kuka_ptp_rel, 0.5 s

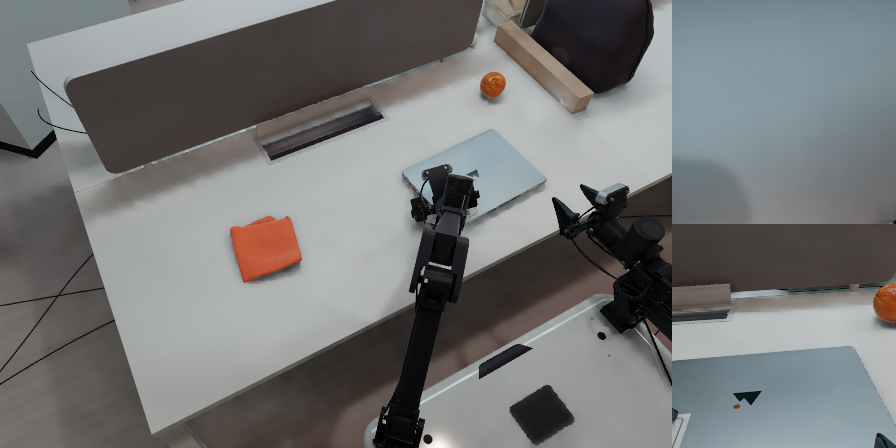R joints 2 0 1 0 2 4, 245 -301 175, 100 1 -1, 0 -100 -7, 88. L joints -46 139 101 -1 -13 -26, 468 -128 22, 67 -40 -63, -32 -92 24, 88. Camera -157 526 1115, 51 -28 -82, -47 -88 1

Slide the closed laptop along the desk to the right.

L: PTP_REL {A1 -3.95, A2 7.14, A3 11.32, A4 -2.49, A5 -3.63, A6 -1.23}
